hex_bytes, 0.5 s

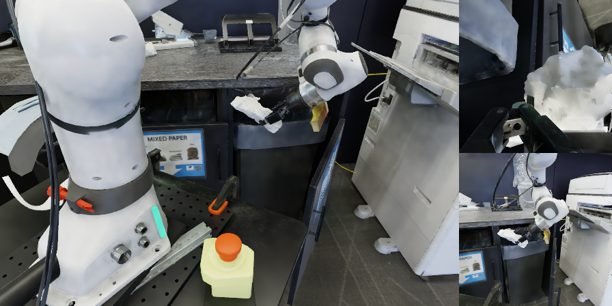R 123 454 889, -66 65 37, -45 5 -89, 62. Camera 339, 0 56 83, 100 0 0

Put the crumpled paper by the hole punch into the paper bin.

82C503976A98627B26BF4
